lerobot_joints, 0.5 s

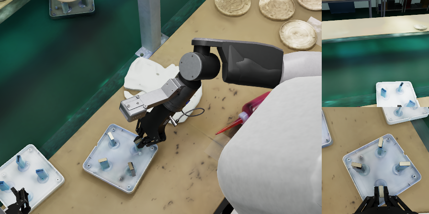R joints 13 46 -31 -111 9 45 51, 372 -92 62, 20 57 -80, 94 -35 -1, 9. L joints 7 19 2 -125 -24 59 7, 474 224 159, 82 -11 -56, -14 -99 -2, 70. Camera 78 202 962, 30 -39 -87, -79 -61 0
{"right_j1.pos": 13.2, "right_j2.pos": 46.0, "right_j3.pos": -30.8, "right_j4.pos": -110.6, "right_j5.pos": 8.6, "right_j6.pos": 45.1, "right_j7.pos": 50.9, "right_grip.pos": 13, "left_j1.pos": 7.1, "left_j2.pos": 18.7, "left_j3.pos": 1.9, "left_j4.pos": -125.5, "left_j5.pos": -24.1, "left_j6.pos": 59.2, "left_j7.pos": 7.2, "left_grip.pos": 100}

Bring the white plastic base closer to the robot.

{"right_j1.pos": 13.3, "right_j2.pos": 46.3, "right_j3.pos": -30.5, "right_j4.pos": -110.7, "right_j5.pos": 8.9, "right_j6.pos": 44.7, "right_j7.pos": 50.9, "right_grip.pos": 0, "left_j1.pos": 7.1, "left_j2.pos": 18.7, "left_j3.pos": 1.9, "left_j4.pos": -125.5, "left_j5.pos": -24.1, "left_j6.pos": 59.2, "left_j7.pos": 7.2, "left_grip.pos": 100}
